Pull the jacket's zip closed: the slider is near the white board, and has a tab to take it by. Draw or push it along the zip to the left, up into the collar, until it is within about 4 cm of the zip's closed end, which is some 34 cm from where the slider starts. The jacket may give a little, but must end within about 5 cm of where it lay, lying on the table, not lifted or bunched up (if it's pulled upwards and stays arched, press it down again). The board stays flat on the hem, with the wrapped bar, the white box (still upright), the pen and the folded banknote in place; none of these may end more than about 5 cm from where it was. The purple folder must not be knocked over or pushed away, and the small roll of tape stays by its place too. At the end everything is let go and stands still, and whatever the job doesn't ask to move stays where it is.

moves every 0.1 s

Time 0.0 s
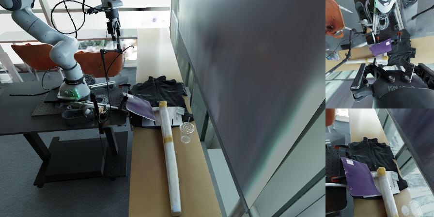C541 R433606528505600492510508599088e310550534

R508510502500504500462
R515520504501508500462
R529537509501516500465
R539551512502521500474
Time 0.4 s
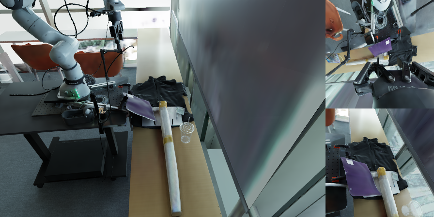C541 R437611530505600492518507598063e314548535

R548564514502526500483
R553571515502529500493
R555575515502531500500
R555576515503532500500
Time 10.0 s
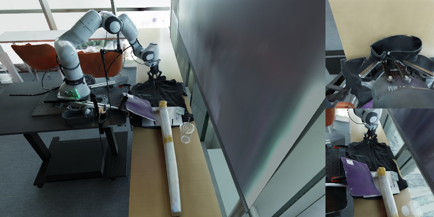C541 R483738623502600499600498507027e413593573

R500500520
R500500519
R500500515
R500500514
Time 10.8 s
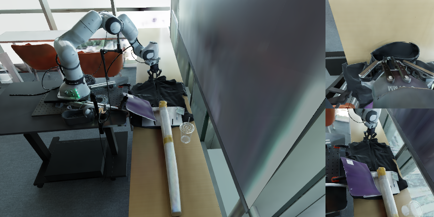C541 R482738629502600499600498507027e413595575

R500500510
R500500508
R500500506
R500500506
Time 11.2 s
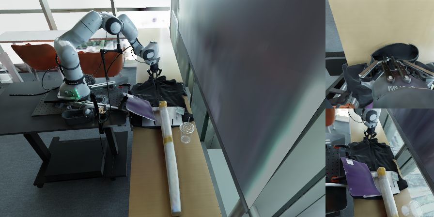C541 R483738630502600500600498506027e412595576

R500500505
R499501503
hold
hold
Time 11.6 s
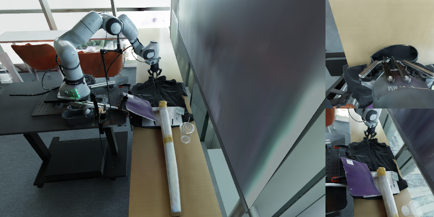C541 R483738632501600500600499506027e412596577

R499500498
R499500498
R499500498
R499500498
R499500498
R499500498
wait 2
R499500498499499500524
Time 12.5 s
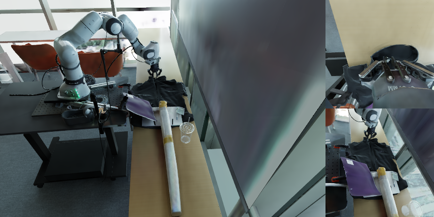C541 R483739632500600500600500507027e412596577

R499500498499499500524
R500499499500499500524
R501499500500501499516
R502499500500503499508
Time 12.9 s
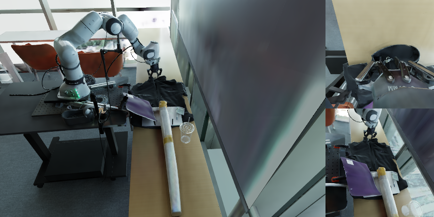C541 R482739631499600500600501510051e412596577

R502499500
R502499501
R501499501
R501499501
R501499502
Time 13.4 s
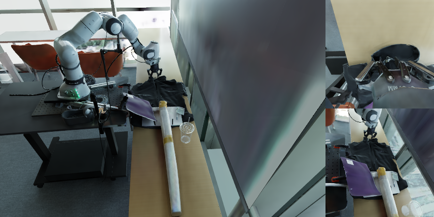C541 R482739631499600500600501508050e412596577

R501499502
R501499502
R501489501
R500479501
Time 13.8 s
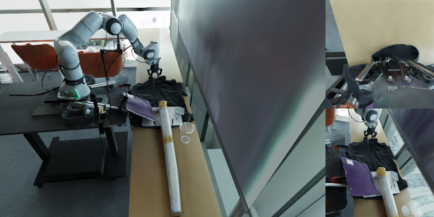C541 R483738631500600500600500507050e412596576

R500460500
R498443499
R494434495
R489431493
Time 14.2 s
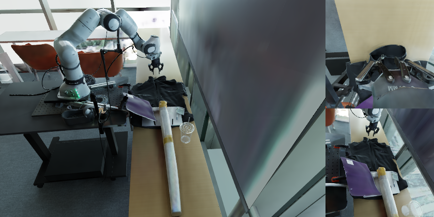C541 R486724634503600501600497507050e410589575

R486443491499499503500
R484456491499499503500
R484475491499499503500
R484489492499500503500
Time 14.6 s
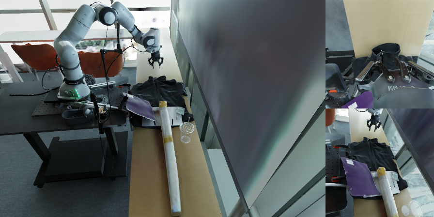C541 R486711633503600500600497507050e406580573

R486497493499500503500
R487499494499500503500
R489498496
R490497496
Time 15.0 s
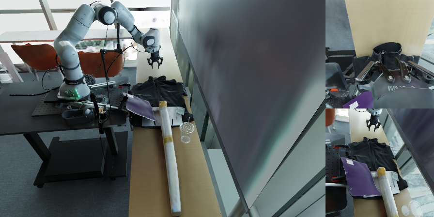C541 R484712632502600500600498507050e406579572

R491496497
R493496498
R496496499
R498498500
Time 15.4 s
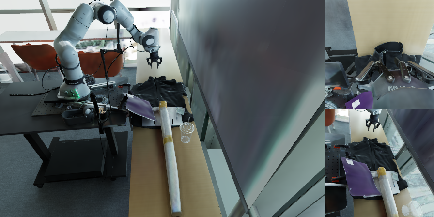C541 R483711631501600499600500507050e405578572

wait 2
R501502501
R501502501
R501501501
R501501501
R501501501
R501501501
R501501501
R501501501
R501501501
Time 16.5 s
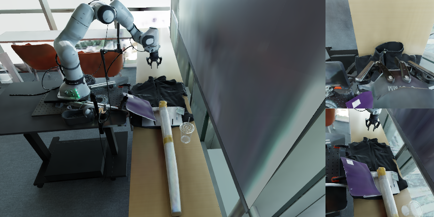C541 R482711631500600499600500507050e405578572

R501501501
R502501501
R502501501
R502501501
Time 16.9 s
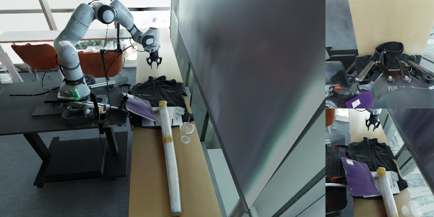C541 R482711631500600499600500507050e405578572

R502501501
R502501501
R502501501
R502501501
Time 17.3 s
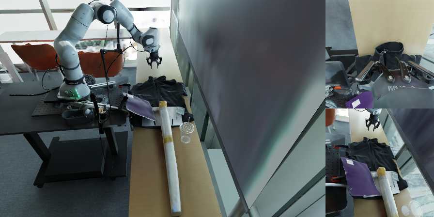C541 R482711631500600499600500507050e405578572

done
